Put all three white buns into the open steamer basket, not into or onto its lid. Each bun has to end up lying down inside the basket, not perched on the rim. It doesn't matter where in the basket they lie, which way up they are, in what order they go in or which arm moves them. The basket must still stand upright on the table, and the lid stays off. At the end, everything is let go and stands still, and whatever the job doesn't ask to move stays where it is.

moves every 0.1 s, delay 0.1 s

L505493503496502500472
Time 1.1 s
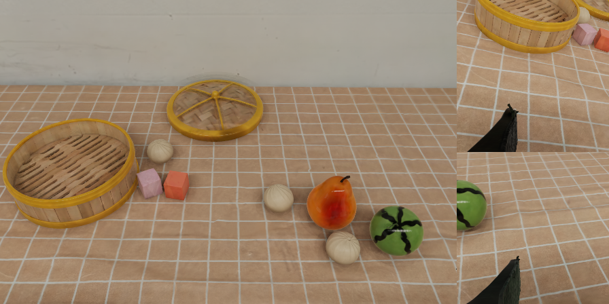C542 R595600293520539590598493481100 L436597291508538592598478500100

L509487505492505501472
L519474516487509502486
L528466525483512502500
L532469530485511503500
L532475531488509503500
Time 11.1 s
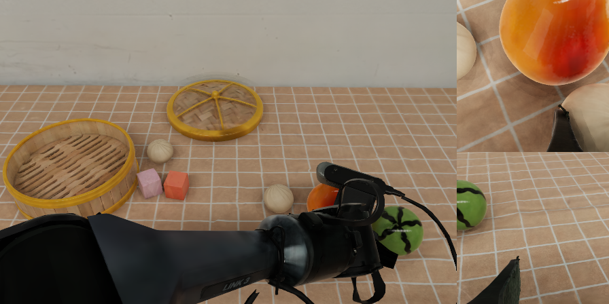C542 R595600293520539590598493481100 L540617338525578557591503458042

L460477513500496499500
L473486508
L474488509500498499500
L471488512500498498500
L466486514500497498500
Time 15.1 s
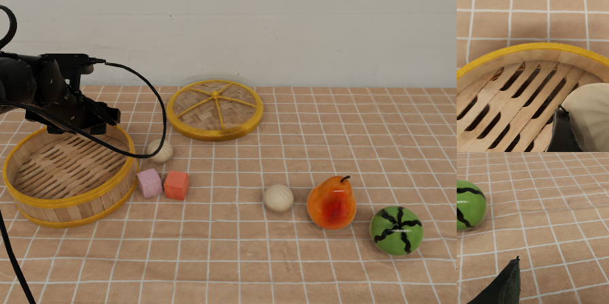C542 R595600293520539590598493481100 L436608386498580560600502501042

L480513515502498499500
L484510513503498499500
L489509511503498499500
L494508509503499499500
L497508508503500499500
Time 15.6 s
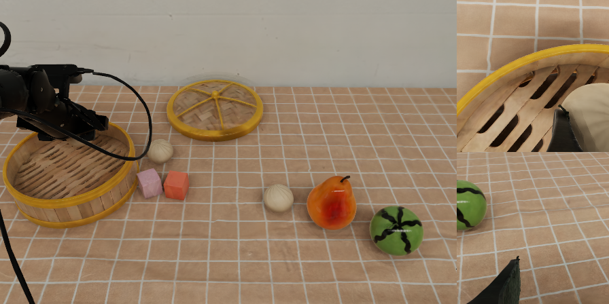C542 R595600293520539590598493481100 L430615389497581559600502503042

L498506507503500499500
L498505506504500499500
L498505505503500499500
L497506504503500499500
L497508503
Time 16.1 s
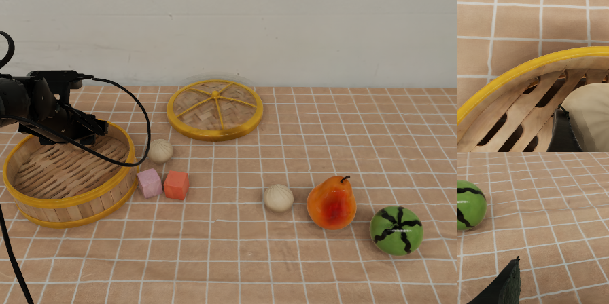C542 R595600293520539590598493481100 L429618391497580560600502502042

L498507503
L499504502
L500502501
hold
hold
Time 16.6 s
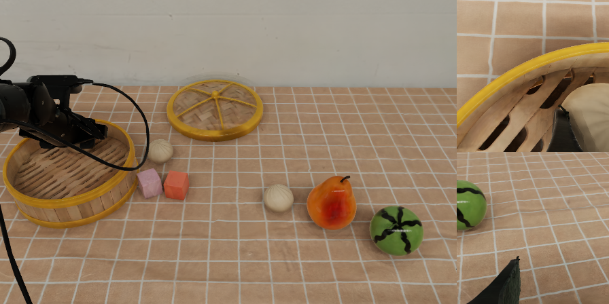C542 R595600293520539590598493481100 L429620391498580561600501502042

hold
hold
hold
hold
hold
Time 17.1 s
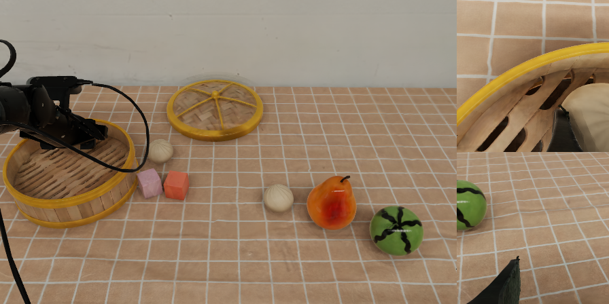C542 R595600293520539590598493481100 L429620391498579562600501502042

hold
L500498500500499500526
L500498500500499500526
L502487500500500500515
L504476499
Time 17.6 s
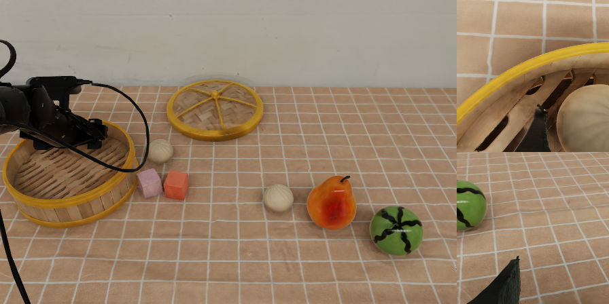C542 R595600293520539590598493481100 L429620391498579561600500503067

L513466496499504501500
L521458494499507501500
L531463490499511501500
L540471487498514502500
L543478486498514501500
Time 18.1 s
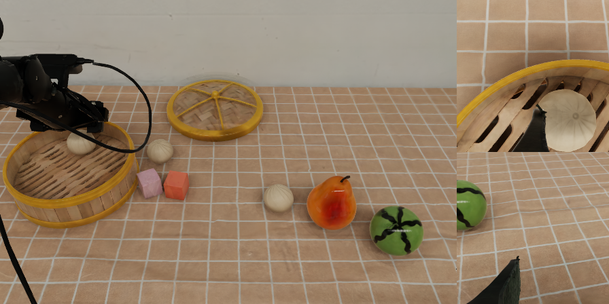C542 R595600293520539590598493481100 L435607389502579561600501495067

L545486485497515501500
L546490484497516501500
L544493484497516502500
L545496483496517502500
L546499482496518502500
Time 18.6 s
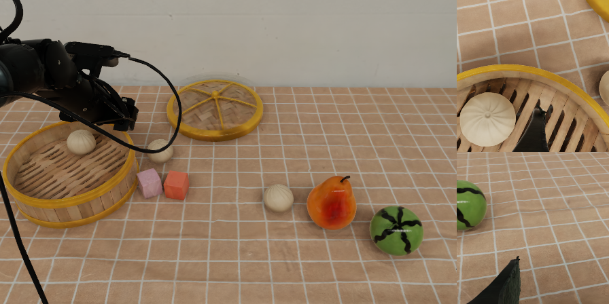C542 R595600293520539590598493481100 L452603385513581557596503474067

L540500484496516501500
L540499485497517501500
L542499484497519501500
L537499487497517501500
L540501486497517501500
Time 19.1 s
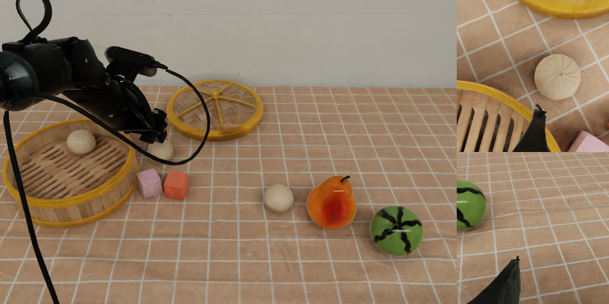C542 R595600293520539590598493481100 L467603379525583550587503451067

L542505485496518502500
L537508486496516502500
L539509485495517502500
L541509484495518502500
L537508485496516502500
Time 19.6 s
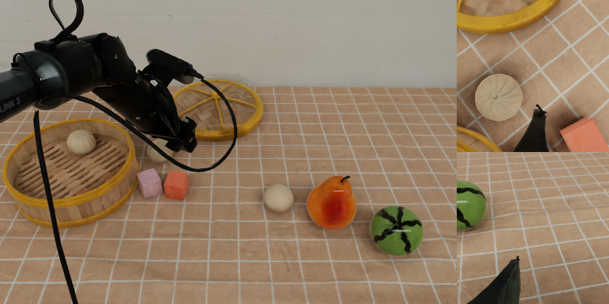C542 R595600293520539590598493481100 L482604375533585541575503434067

L540509483496516501500
L542509483496517501500
L541509483495517502500
L543510482495517502500
L544510481495516502500
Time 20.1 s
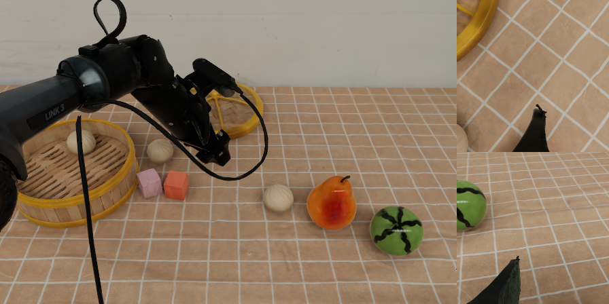C542 R595600293520539590598493481100 L497606371539587531559502419067

L544510481496515502500
L531508484496511501500
L527508485497509501500
L525508487497508501500
L525508489497507501500
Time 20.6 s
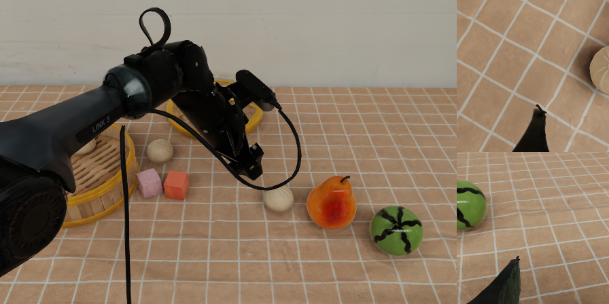C542 R595600293520539590598493481100 L510609367542588523547501412067

L524508488497506501500
L519507488497505501500
L515506490497505502500
L513505491497504502500
L511505492497503501500
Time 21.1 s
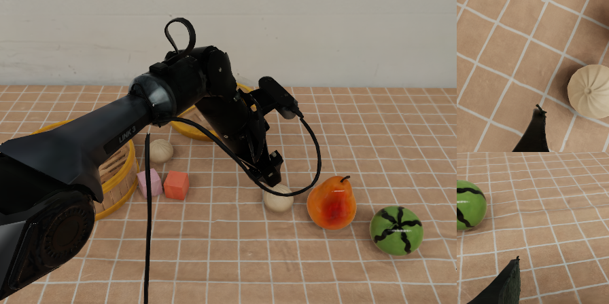C542 R595600293520539590598493481100 L517610365543588519541500409067

L510507492498502501500
L509508493
L509508493
L507507495
L505506496
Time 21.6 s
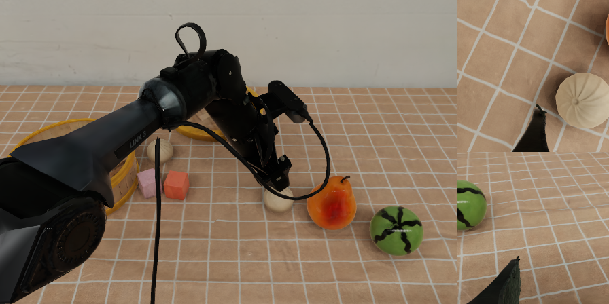C542 R595600293520539590598493481100 L520611363544588518539499408067

L503505497
L503504497
L503504497
L502504497
L502503498
L501502499
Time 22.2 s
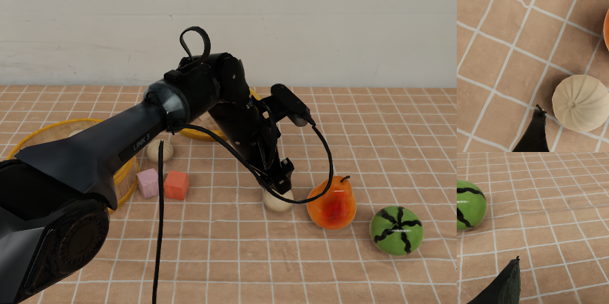C542 R595600293520539590598493481100 L520612363543589517539499408067

hold
hold
hold
hold
L502512498499501501506
L504521498499501501506
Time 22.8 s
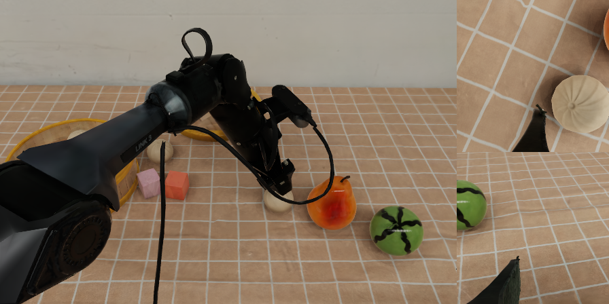C542 R595600293520539590598493481100 L521613362543589517539499408070

L505527498
L503521499
L503518500
L503516501500501500500
L504515501
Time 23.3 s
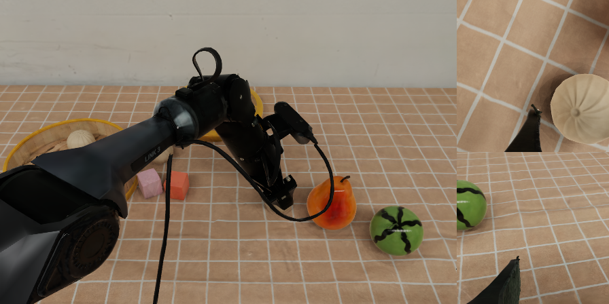C542 R595600293520539590598493481100 L522621362542590516539498408073

L504514500
L504511501
L504509502500500500500
L504509501
L504509501
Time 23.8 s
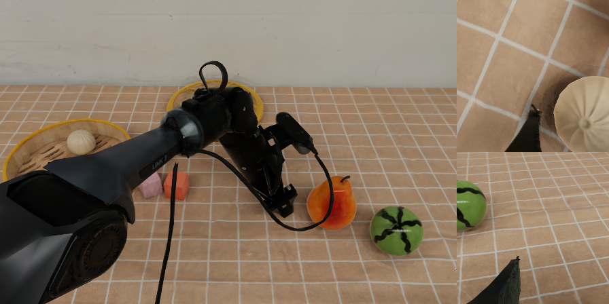C542 R595600293520539590598493481100 L523626362541590515538498408073

L502506501
L502502501
L501500502
L501499502
L501499502
L501499502
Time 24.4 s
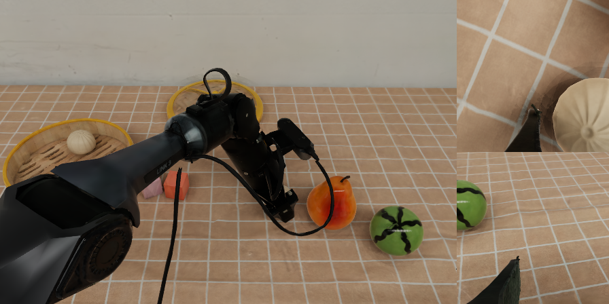C542 R595600293520539590598493481100 L523628362541590514538497408073

L501499502
hold
hold
hold
L500500500500501500465
L500500500500501500465
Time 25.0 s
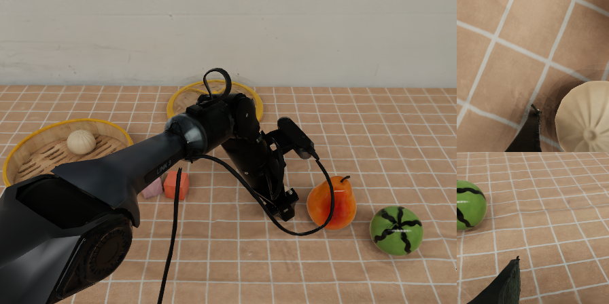C542 R595600293520539590598493481100 L523627362541590515538498408059

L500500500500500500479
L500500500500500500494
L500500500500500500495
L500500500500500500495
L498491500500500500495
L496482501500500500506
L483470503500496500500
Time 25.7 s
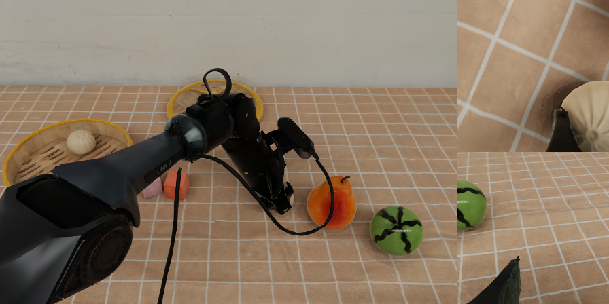C542 R595600293520539590598493481100 L523627362541590514538497407043

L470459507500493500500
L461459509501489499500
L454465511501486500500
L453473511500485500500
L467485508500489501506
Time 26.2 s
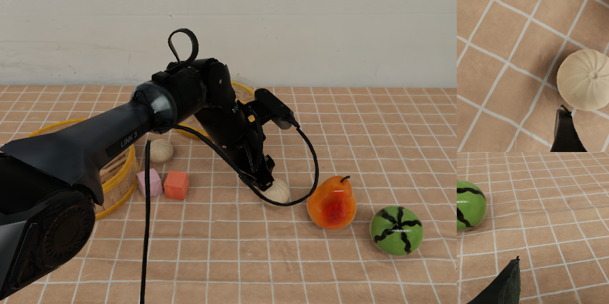C542 R595600293520539590598493481100 L511613364540590519549497413039

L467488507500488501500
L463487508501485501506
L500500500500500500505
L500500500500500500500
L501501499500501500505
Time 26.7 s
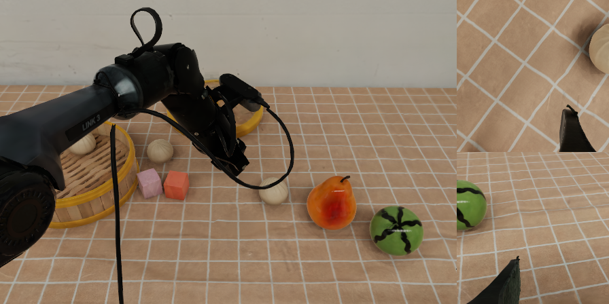C542 R595600293520539590598493481100 L503610367537590524557498418031

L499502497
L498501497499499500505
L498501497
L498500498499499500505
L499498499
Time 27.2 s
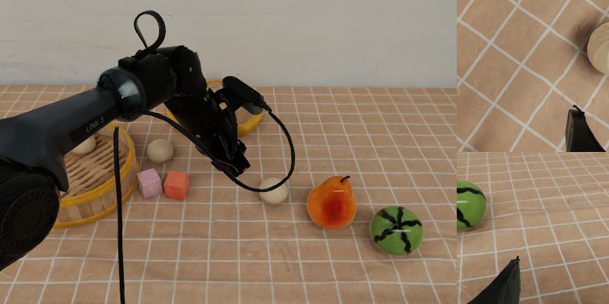C542 R595600293520539590598493481100 L503611366537590522557497418023

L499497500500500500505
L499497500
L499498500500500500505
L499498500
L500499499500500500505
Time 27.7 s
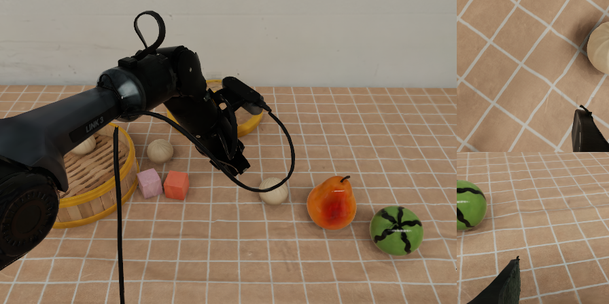C542 R595600293520539590598493481100 L503611366537590523557497418016

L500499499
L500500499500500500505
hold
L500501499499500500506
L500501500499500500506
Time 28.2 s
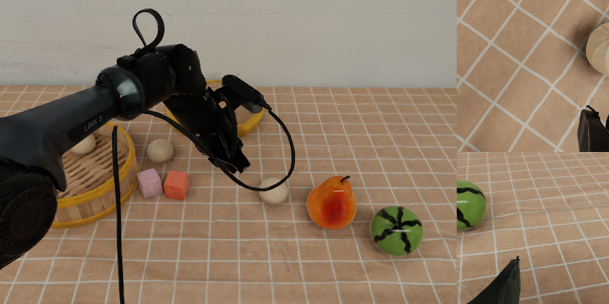C542 R595600293520539590598493481100 L503610366537590523557497418008

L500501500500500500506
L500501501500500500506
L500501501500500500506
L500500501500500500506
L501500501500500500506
